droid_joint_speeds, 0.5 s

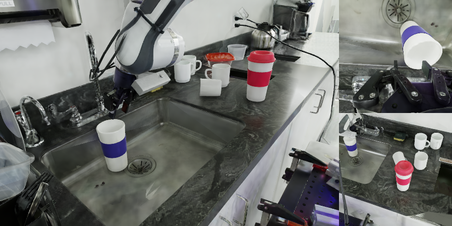R joints 26 29 -10 -113 18 162 -6, 675 197 49, 34 13 -93, -14 99 8, 51. Camera 113 582 384, 59 -66 -46, -76 -65 -4

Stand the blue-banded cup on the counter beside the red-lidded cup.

[-0.07, 0.19, 0.08, 0.08, 0.04, 0.11, -0.05, 0.41]
